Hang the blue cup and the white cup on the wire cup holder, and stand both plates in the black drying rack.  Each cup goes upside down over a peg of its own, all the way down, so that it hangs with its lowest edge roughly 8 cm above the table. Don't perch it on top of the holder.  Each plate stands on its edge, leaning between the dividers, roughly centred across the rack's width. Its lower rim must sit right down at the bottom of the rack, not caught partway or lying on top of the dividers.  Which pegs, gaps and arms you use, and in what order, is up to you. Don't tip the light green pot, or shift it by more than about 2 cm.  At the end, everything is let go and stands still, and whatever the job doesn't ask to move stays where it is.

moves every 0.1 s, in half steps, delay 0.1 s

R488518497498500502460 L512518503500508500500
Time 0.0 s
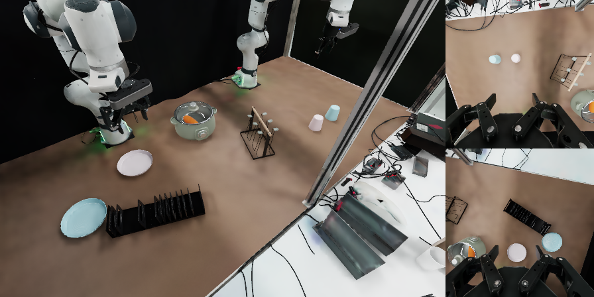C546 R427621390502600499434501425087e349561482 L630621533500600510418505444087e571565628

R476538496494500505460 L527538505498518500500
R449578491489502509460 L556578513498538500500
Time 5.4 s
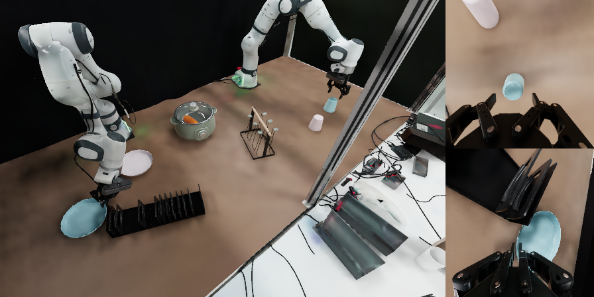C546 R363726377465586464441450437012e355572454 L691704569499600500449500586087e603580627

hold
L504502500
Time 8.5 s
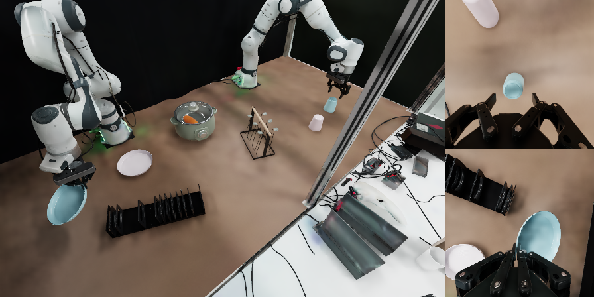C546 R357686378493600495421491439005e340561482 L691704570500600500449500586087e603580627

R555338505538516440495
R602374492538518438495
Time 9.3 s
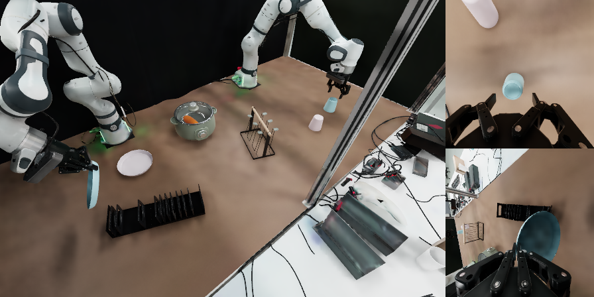C546 R388657374551583521423555467005e342563473 L691704570500600500449500586087e603580627

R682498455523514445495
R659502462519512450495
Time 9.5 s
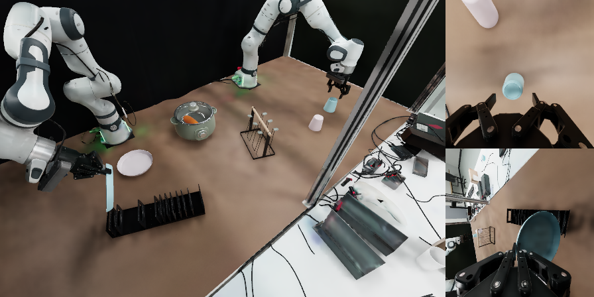C546 R398657372559577522428564472005e344564468 L691704570500600500449500586087e602580627

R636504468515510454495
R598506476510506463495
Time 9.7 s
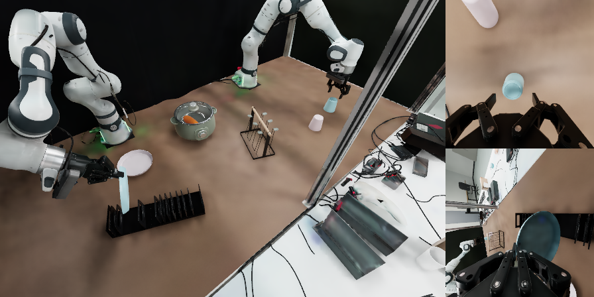C546 R413659369571566523436575481005e348567462 L691704570500600500449500586087e602580627

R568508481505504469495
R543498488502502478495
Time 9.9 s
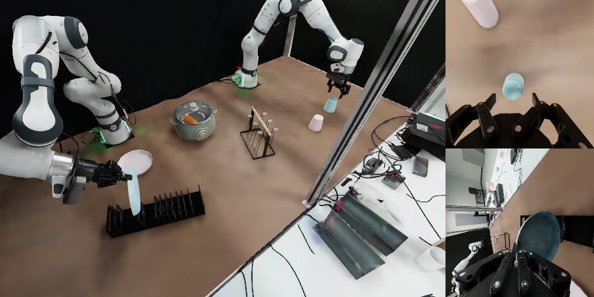C546 R419661367576560524441580485005e350569458 L691704570500600500449500586087e602580627

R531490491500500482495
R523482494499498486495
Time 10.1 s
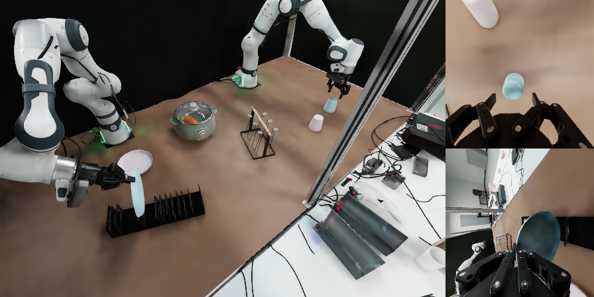C546 R420663367578558523443581486005e350570457 L691704570500600500449500586087e602580627

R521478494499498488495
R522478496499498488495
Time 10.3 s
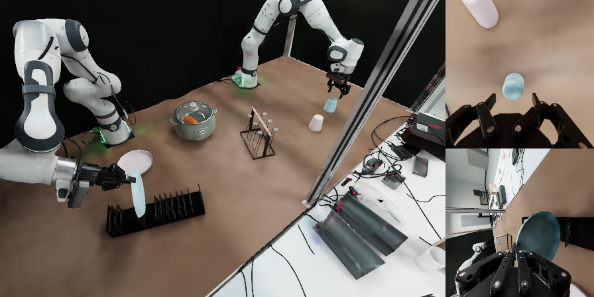C546 R421663367578558523444582486005e351570456 L691704570500600500449500586087e602580627

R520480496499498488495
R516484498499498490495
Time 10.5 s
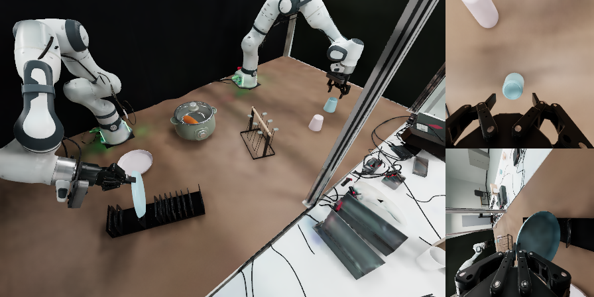C546 R422662366579556523445583486005e351570456 L691704570500600500449500586087e602580627

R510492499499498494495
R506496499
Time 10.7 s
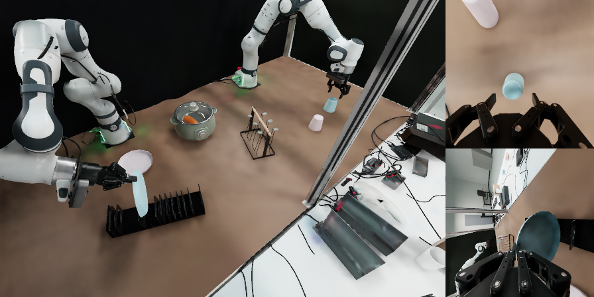C546 R423661366581555523447584485005e351570456 L691704570500600500449500586087e602580627

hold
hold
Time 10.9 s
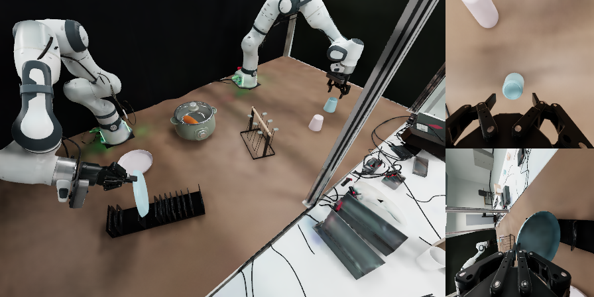C546 R423660366581554523448584485005e351570456 L691704570500600500449500586087e602580627

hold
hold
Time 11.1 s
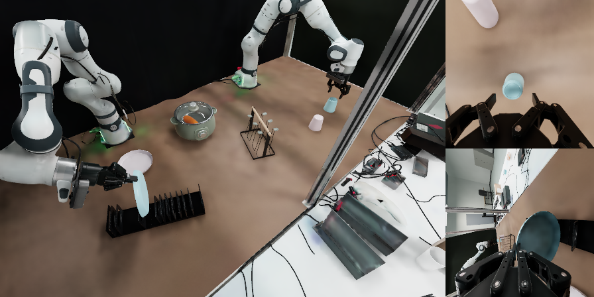C546 R423660366581554523448584485005e351570455 L691704570500600500449500586087e602580627

hold
R500520498 L500514496
R501540494502502498495 L499526490
R508566495 L501546486
R514584495 L503566486
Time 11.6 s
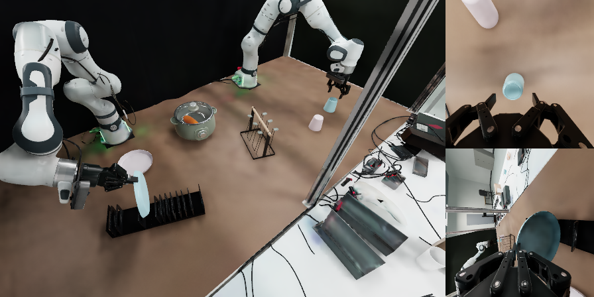C546 R424663366581553524449585485005e351571454 L691704569499600500449500586087e603580626

R518594498 L507572487
R522594498 L511572489
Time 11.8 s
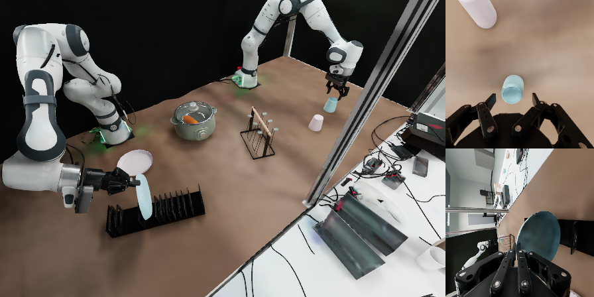C546 R425668366582552525450586486005e352573451 L689707569498600501449499586087e604581626

R516584496 L515558488
R510574495496504502495 L515546490
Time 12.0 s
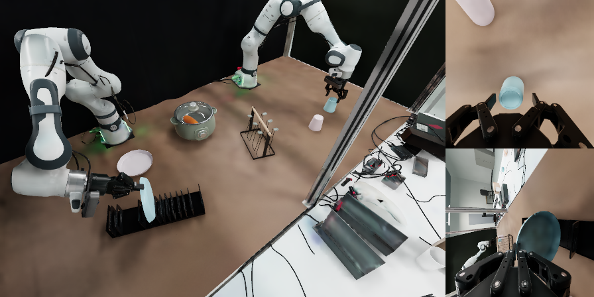C546 R426673366582551525451586487005e353575449 L689711569498600501449498586087e605582625

R506556495496504502495 L517532488
R503542494496504502495 L517522488
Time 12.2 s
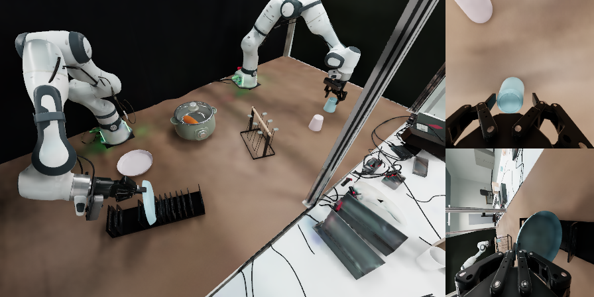C546 R427680366582551525451586487005e355577446 L689714569498600501449498586087e606584624

R501530494496504504495 L517518488498498496460
R501524494494504505495 L515516488498498496460
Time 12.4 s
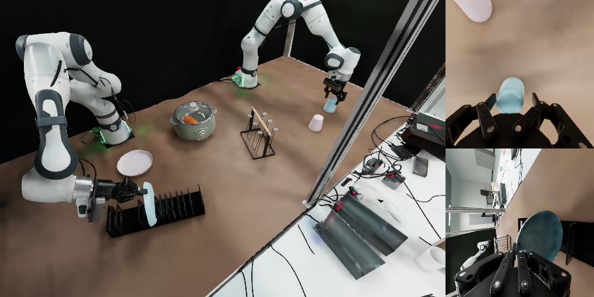C546 R427682367583550525451586487006e355578445 L689715569498600501449498586086e606584624

R501518494494502505522 L515516488498498496460
R499514494496502504522 L513518491498498496460
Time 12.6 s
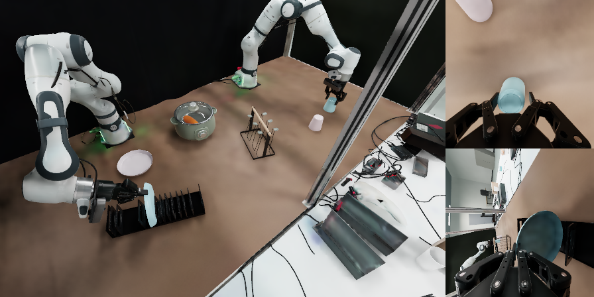C546 R427683366583550525451586487006e355578444 L689715569498600501449498586069e607584624

R499514494496504504521 L513518491498498496460
R499512494496504504512 L513518491498500496460
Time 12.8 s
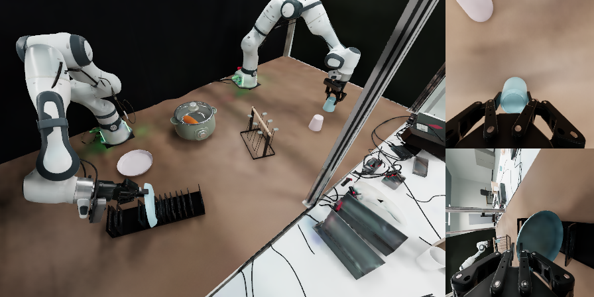C546 R427683367583550525452586487019e355578444 L689715569498600501449498586063e607584624

R481502490496504504500 L511498491498500496460
R464492485496504504500 L507478489498500496460
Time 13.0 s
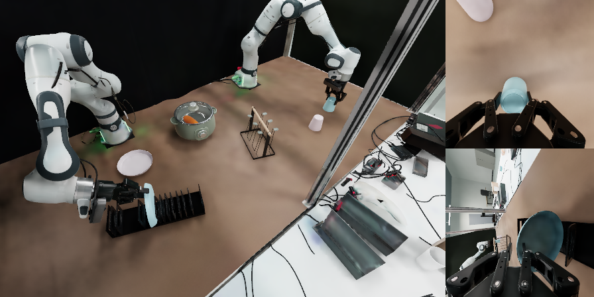C546 R427683366583550525452586487027e355578444 L690715569498600501449498586063e607584624

R446468481496502504500 L477454476
R432446483 L448434465498504498490
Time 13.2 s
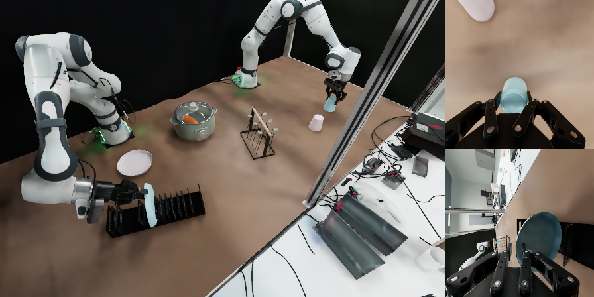C546 R425683365583550523451586487027e355578444 L690714568499600501449499586063e606584624

R443422498499498506500 L400420450498506500490
R459406514499498510500 L362416444500508502490
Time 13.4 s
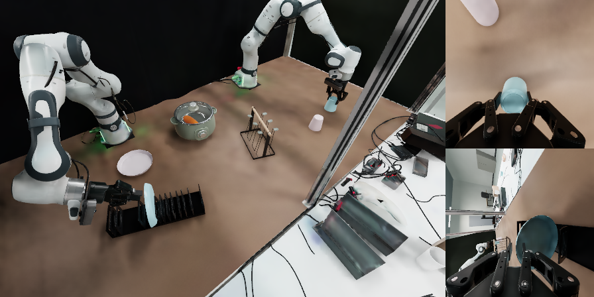C546 R421680362584550522452586486027e353577445 L689711564500600500450501586063e604583623

R475428547498498522500 L336416444500508502490
R484456576495498535500 L326418447502508502490
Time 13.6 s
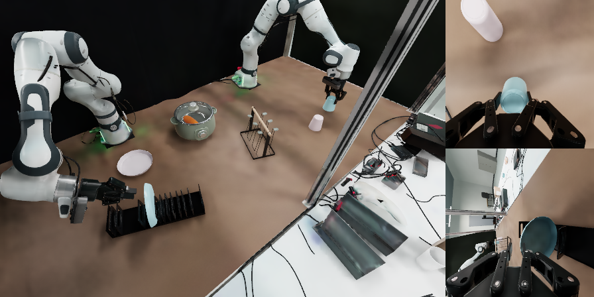C546 R419675361583551521451586485027e352576446 L683707559500600499451501587063e601580623

R484504616491500551500 L326420453502508502490
R480542643487502566500 L329422457502508502490
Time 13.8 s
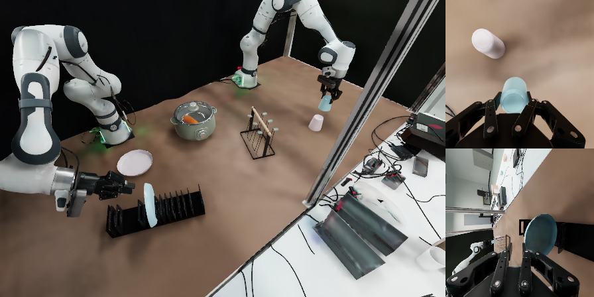C546 R418670364579558522445582483027e351572453 L669700551500600499454501589063e593575624

R478564663481502572509 L333422459502508502490
R473568674479502574509 L335424460502508502490
